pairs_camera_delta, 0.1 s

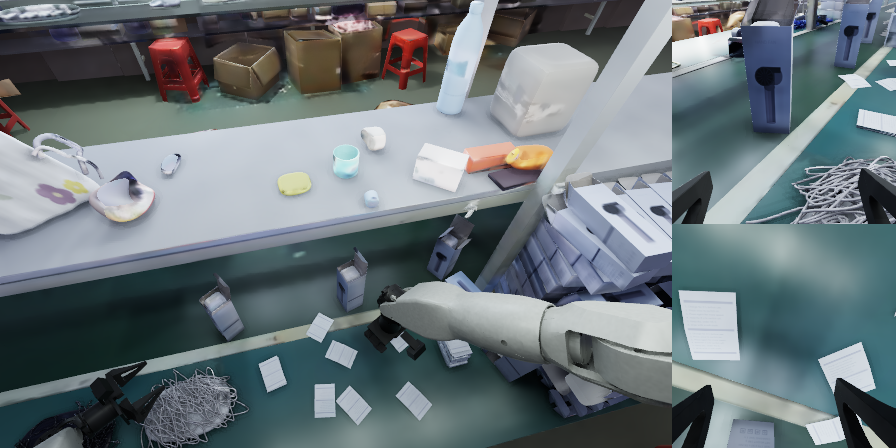R 141 317 932, 0 65 76, -76 49 -42, 78. L -474 393 850, 65 -45 61, 75 49 -44, 89. Base. Head 0 49. Camera 1029, 0 -66 -75

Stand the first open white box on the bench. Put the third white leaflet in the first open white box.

R: position x=+0 y=+0 z=+0 grip=-1 | L: position x=+0 y=+0 z=+0 rotation rx=+0.2 ry=+0.0 rz=+0.0 | base forward=+10 left=-1 turn_left=-0.4
